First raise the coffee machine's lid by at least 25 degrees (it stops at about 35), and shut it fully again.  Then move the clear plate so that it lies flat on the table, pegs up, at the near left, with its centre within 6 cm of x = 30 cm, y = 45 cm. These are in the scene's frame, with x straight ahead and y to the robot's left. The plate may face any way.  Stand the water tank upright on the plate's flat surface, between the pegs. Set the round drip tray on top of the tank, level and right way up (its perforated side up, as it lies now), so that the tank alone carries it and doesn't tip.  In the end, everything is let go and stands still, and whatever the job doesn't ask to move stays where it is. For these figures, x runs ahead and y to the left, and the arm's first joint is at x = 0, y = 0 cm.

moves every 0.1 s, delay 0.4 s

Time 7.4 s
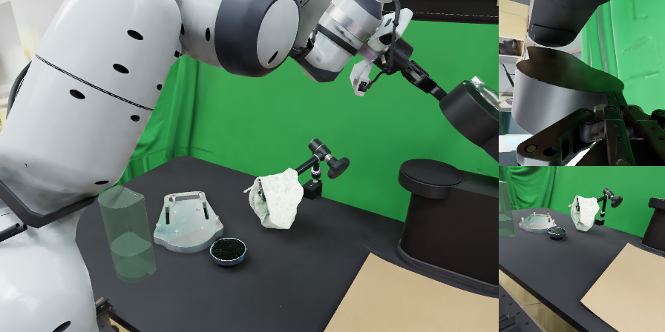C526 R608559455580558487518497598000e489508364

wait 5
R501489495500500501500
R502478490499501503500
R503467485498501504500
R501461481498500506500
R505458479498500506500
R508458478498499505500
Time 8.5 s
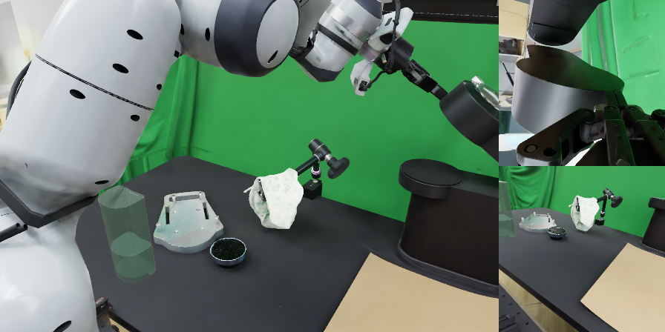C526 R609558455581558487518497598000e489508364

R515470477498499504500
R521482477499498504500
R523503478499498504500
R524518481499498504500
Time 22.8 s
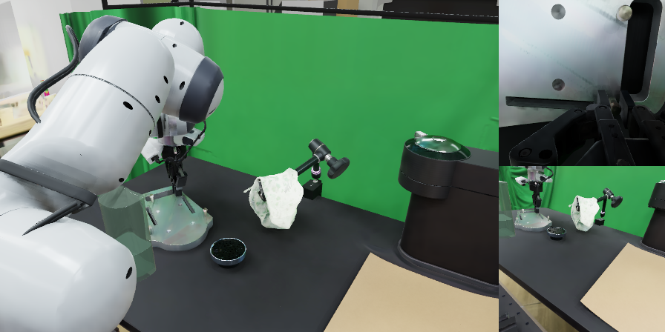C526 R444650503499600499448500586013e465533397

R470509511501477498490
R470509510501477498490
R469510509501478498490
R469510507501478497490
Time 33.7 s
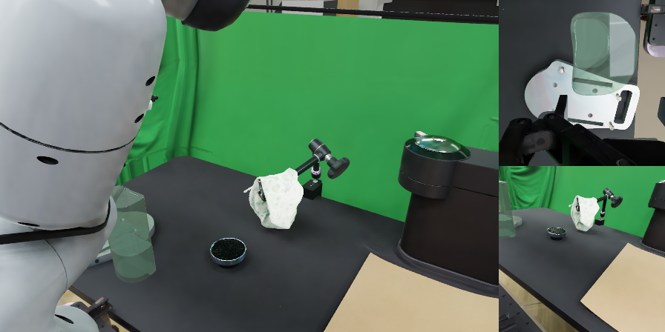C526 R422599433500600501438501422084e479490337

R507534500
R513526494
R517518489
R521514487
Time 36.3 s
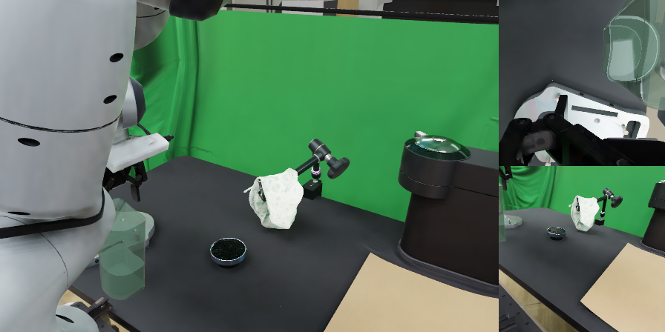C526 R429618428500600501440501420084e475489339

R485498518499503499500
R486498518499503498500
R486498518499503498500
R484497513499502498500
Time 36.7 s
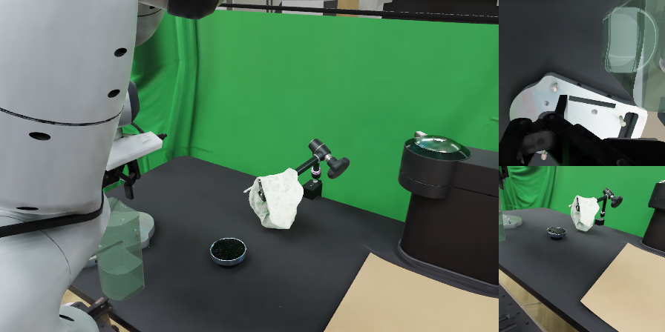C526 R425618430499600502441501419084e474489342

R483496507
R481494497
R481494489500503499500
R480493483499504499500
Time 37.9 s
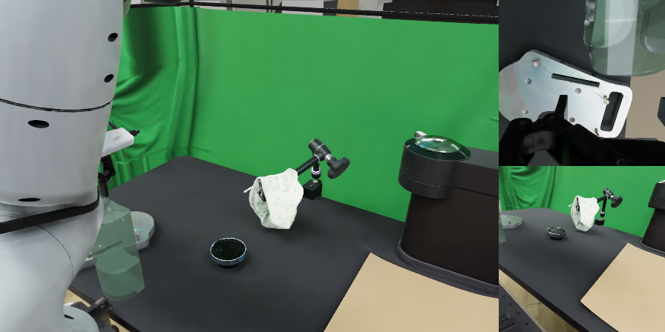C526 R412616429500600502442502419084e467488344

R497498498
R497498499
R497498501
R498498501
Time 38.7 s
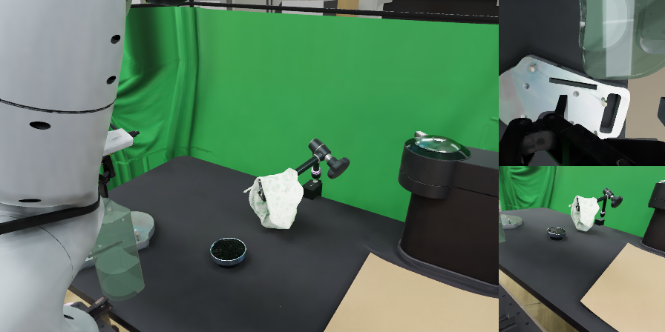C526 R412616427500600500439500421084e468488344

hold
hold
hold
R507502495
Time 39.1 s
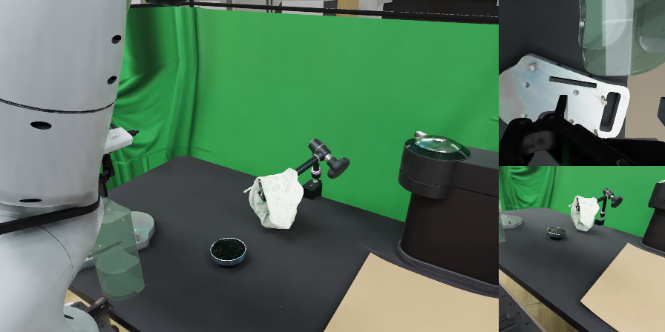C526 R411615428500600500439500421084e468488344

R514503489
R520504483
R524505479
R525505477
R523505476
R521504476
R520504476
R518504477
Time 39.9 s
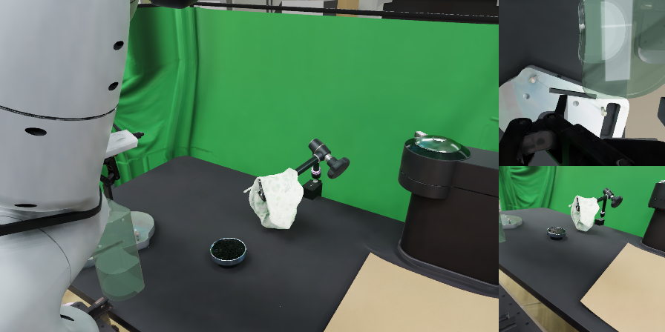C526 R416616424501600499439500421084e471488341

R517504479503500501500
R512503484503500501500
R507501490503500500500
R503500494
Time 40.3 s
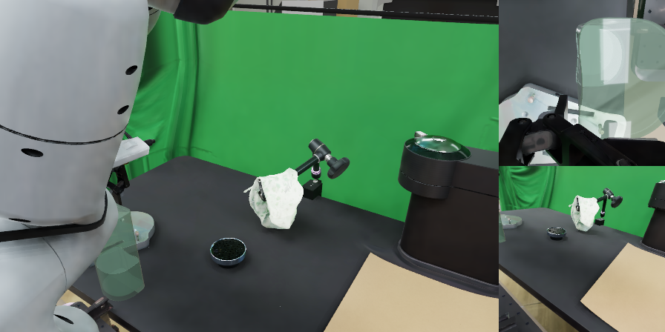C526 R422617419501600498439499421084e477490336

R501500497503499500500
R501500497503499499500
R502501497
R501501497
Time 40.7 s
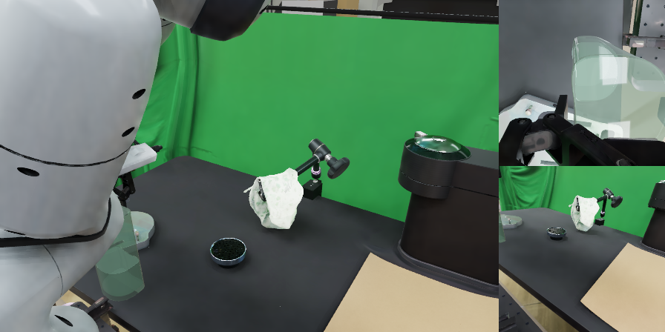C526 R426618414500600498438498421084e482491331

hold
hold
hold
R499500502
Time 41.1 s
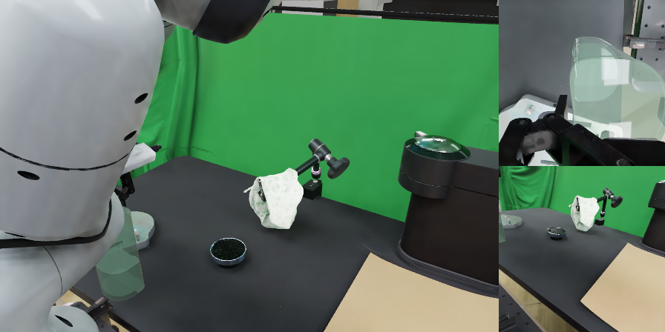C526 R426618414501600499439500421084e483492331

R499500502
R499500502
hold
hold
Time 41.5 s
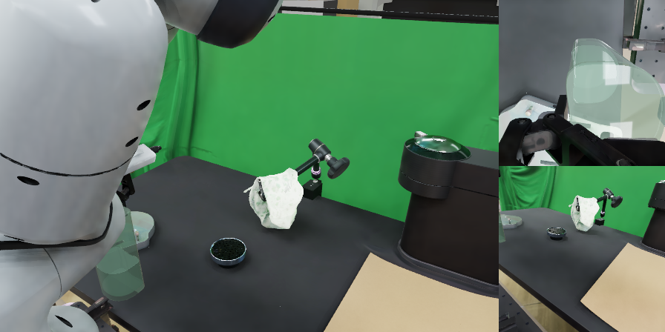C526 R427618413501600500439501421084e484492329

hold
hold
R500501500500500500460
R500501500500500500460
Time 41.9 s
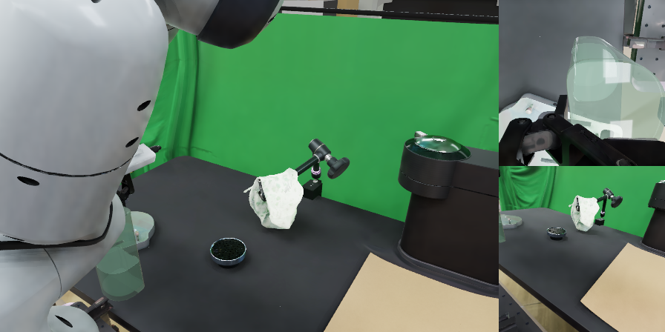C526 R426618413500600501439501421084e484492329

R500501500500500500460
R501501500500500500460
R501501500500500500460
R501501500500500500460
hold
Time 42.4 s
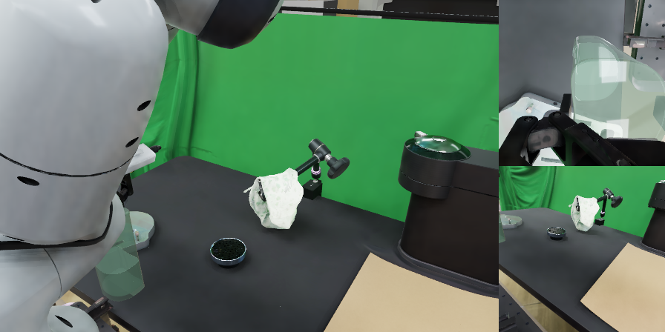C526 R426618414500600501439501421077e484492329

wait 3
R501492500
R500482500
R497469506
R492456513
R481447530
R472443544
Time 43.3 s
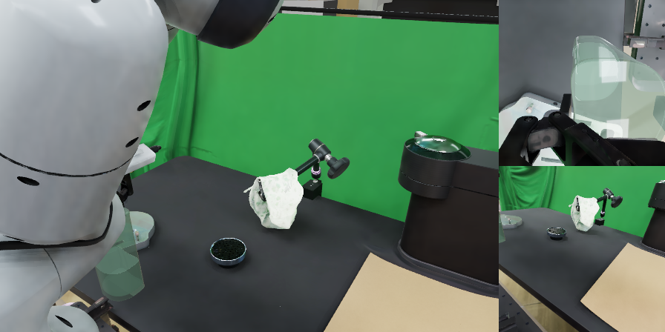C526 R426618414500600501439501421077e484492329

R463450557
R457460565
R457473570497499499490
R459482573497498497490
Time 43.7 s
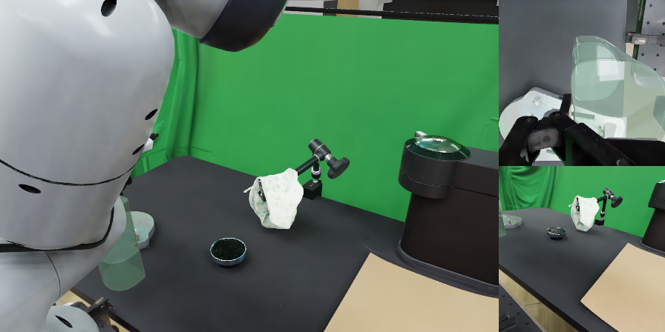C526 R425611417501600502439503421077e484492329

R463486570499498497490
R466486566501498496490
R474490554502498497490
R479495542501498498490
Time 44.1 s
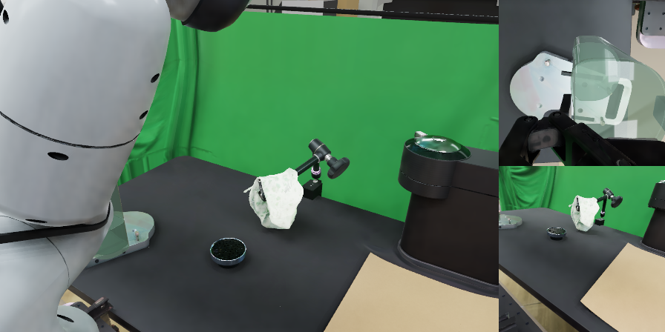C526 R414603432497600501437499422077e477491340

R486503527
R491511516
R494518508
R495523504
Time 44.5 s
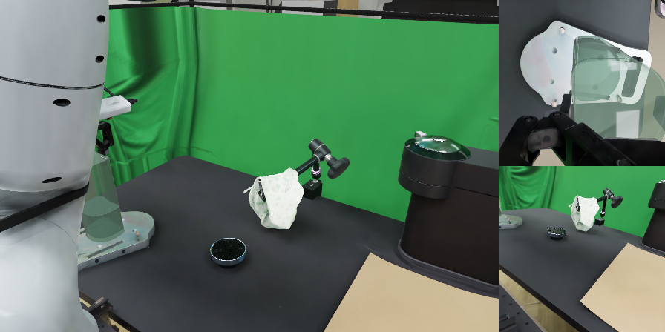C526 R406604449500600501437501422077e459488353

R493522502
R493520501
R492514500
R493508499
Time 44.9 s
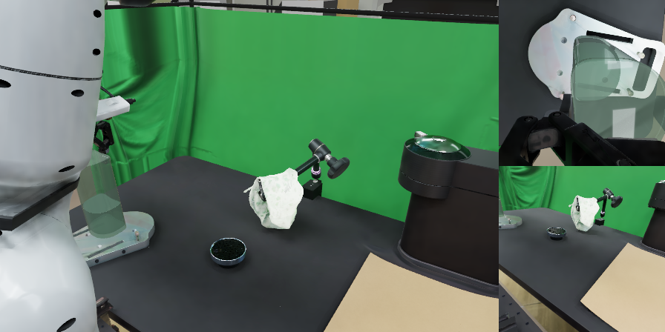C526 R405607454501600503438503421077e456490358

R493504499
R494502499
R494502499
R494502499
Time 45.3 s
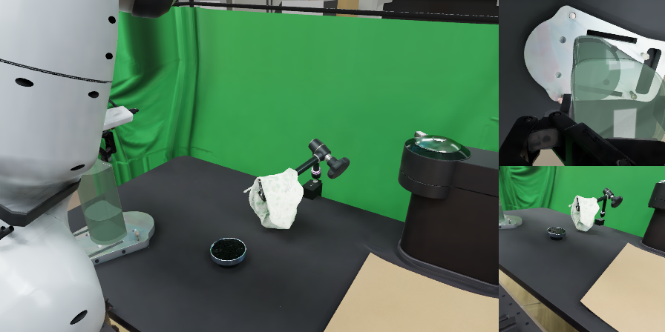C526 R405612455500600502439502421077e458492362

R495502498
R496502498
R498502497
R500502497
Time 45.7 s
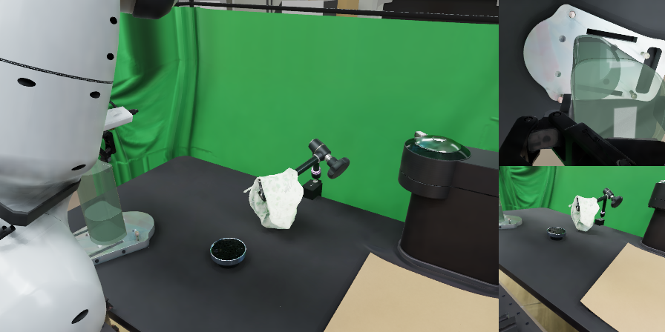C526 R404613455500600502439502421077e459493363

R501502497
R501502497
R501502496
R501502496
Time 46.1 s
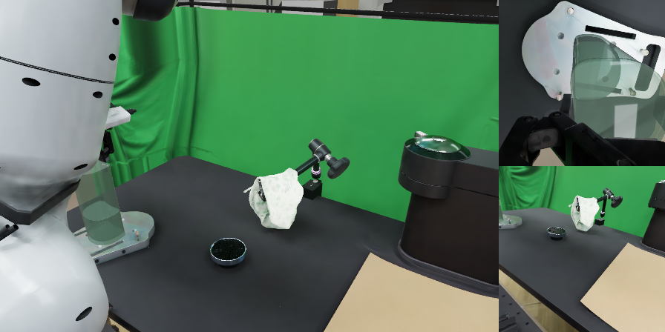C526 R403613455500600502438501421077e458493364

R501502496
R501502496
R500502496500499499514
R500502496500499499507
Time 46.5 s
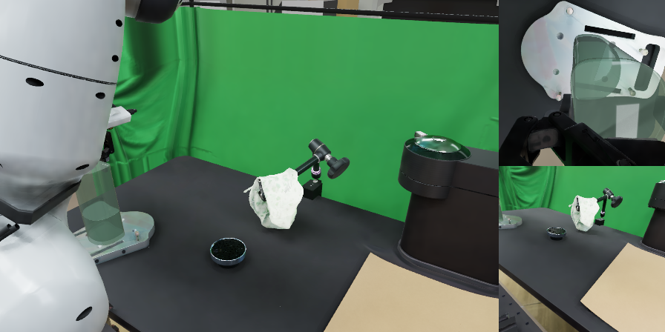C526 R403613455499600501438500421077e459494364

R500502496500499499507
R500501498
hold
R502499502
R502499502
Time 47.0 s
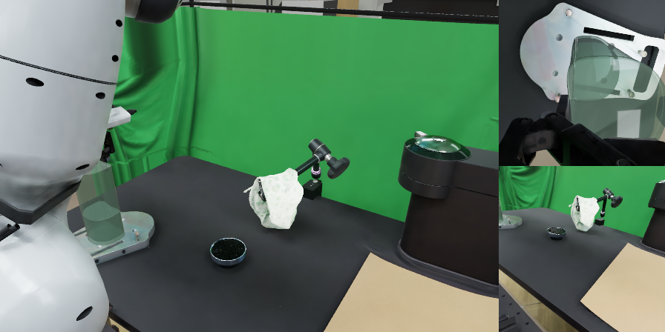C526 R403613454500600500439500421083e459494364

R502499502
R502499502
R502499502
R502499502
R502499502
R501499501
R501488501
R501477500
R500464500
R500455498
R512451495
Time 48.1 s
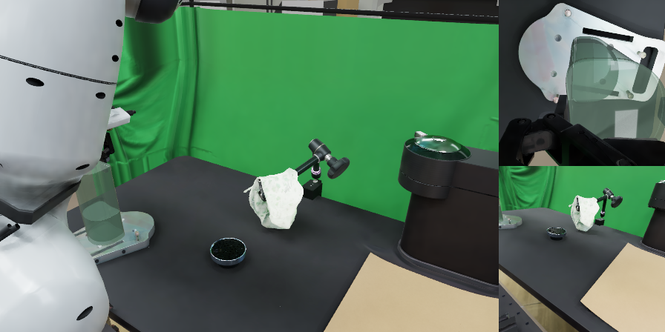C526 R403613454500600500439500421084e459493364

R523449494
R540460493498500499500
R542475493
R556488491
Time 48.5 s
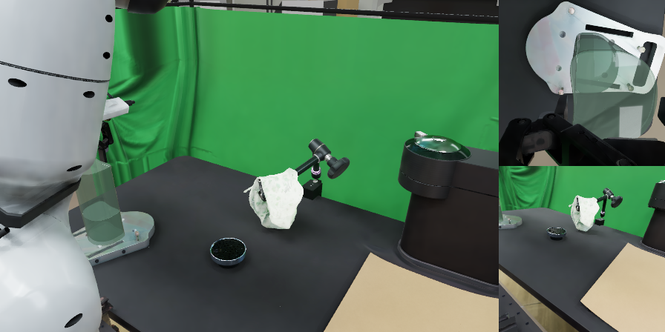C526 R403606455500600502438502422084e457491359

R566498488497500499500
R575500488
R579504491499500503500
R576507491500499506500
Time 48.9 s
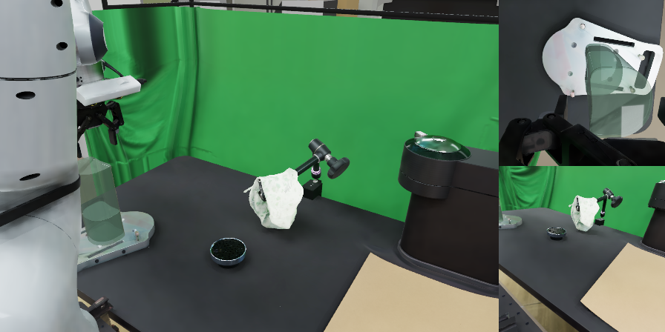C526 R414595454501600503437503422084e453486349

R570514492500499507500
R566521495501499507500
R564528497502499506500
R564533499502498505500
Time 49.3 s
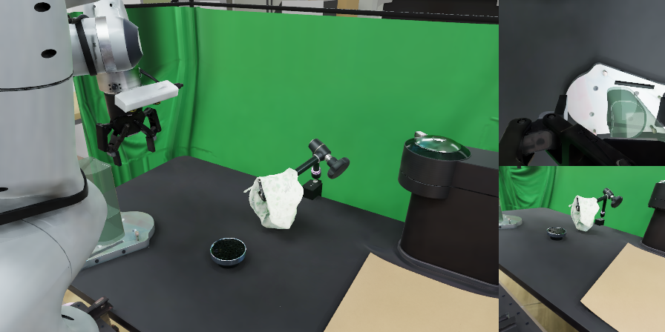C526 R439599450506600500435504424084e458485344

R555539501502498504500
R545544503502498504500
R527550505502498504500
R514555506501497504500
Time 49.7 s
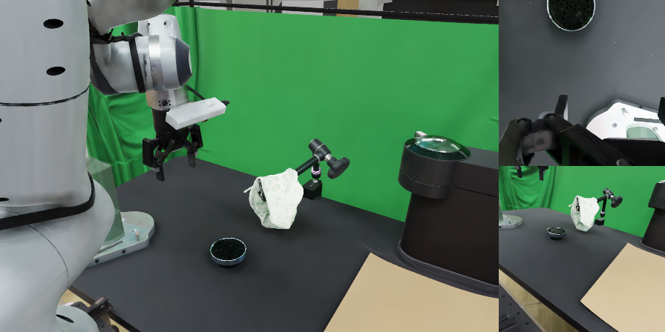C526 R462607446504600499433502426084e468487342

R502559507501497504500
R494562508500499504500
R490556508500500504500
R490550509500501504500
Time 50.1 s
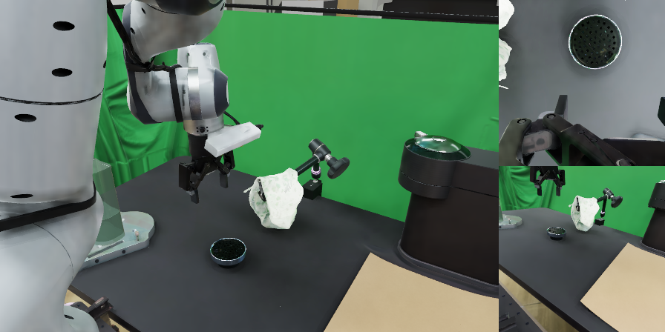C526 R479620444504600500433503426084e475491345

R493533510500501504500
R495519511
R497509511
R497505510
